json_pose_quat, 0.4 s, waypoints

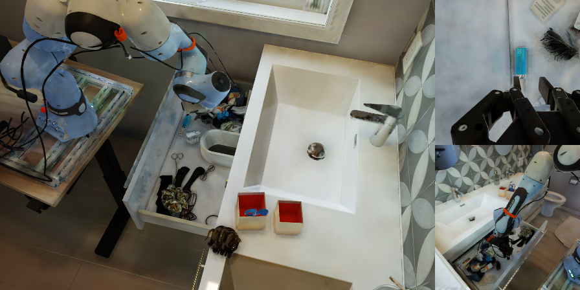R 352 244 -162, -43 20 -88, 90 9 -42, 33. Camera 790 -544 930, -22 52 -82, 92 39 0
{"arm": {"position": [0.352, 0.244, -0.162], "rotation": [0.231, -0.669, -0.702, 0.081], "gripper": 0.033}}

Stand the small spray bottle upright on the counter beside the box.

{"arm": {"position": [0.331, 0.255, -0.201], "rotation": [0.251, -0.669, -0.695, 0.075], "gripper": 0.034}}
